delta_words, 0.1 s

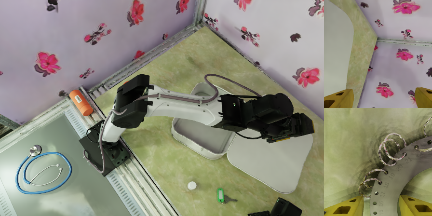R 328 825 -77, 17 98 3, 16 0 -99, 35. L 385 573 179, 91 39 -12, 39 -92 -4, 60. Camera 837, 0 91 41, 100 0 0

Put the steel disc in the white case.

R left 4 down 2 near 6 tipnear 1 tipleft 1 close 6 L open 1
